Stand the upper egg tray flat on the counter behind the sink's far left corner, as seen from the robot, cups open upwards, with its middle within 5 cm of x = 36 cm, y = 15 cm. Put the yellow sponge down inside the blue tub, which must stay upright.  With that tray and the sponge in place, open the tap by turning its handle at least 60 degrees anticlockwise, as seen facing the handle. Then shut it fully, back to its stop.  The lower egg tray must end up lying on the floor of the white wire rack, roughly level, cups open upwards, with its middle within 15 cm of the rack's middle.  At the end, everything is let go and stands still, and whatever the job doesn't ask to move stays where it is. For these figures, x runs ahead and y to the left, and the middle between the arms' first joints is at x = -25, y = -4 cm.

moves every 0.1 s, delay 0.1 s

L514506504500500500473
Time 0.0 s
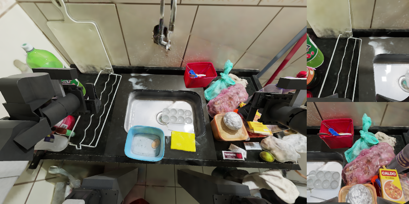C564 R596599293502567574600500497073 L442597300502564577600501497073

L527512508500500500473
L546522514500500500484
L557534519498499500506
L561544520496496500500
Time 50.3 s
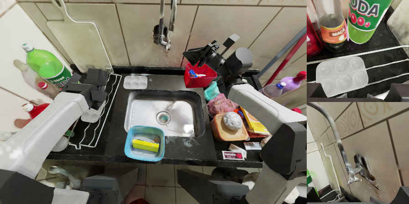C564 R540586361429483569563529572047 L432626316441571539540484590039

R502504502 L500498500
R501505502
R500505502
R500504502
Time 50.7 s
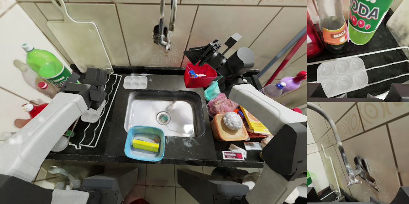C564 R541585361430482569563529572047 L431625316440570539540484590039

R500504501
R500504501
R499504501
R499504501
R499504501
R499504501
R500504501
R499504501
R499503501
R499503501
R500503501
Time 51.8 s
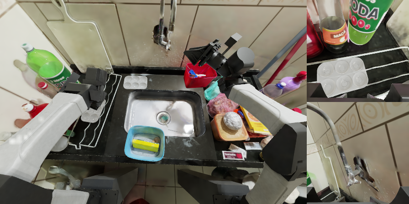C564 R541586361430482569563530571047 L431625316440570539540483590039

R499502500
R499502500
hold
hold
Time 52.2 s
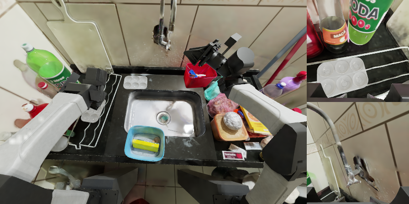C564 R541586361430482569563530571047 L431625316440570539540483590039

hold
hold
hold
hold
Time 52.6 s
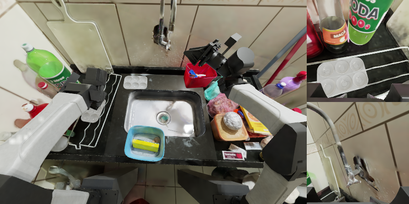C564 R541586361430482569563530571047 L431625316440570539540483590039

hold
hold
hold
hold
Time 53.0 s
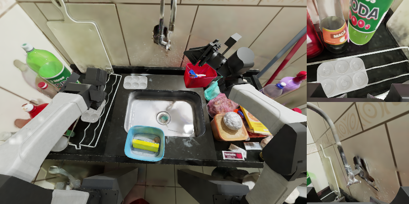C564 R541586361430482569563530571047 L431625316440570539540483590039

done
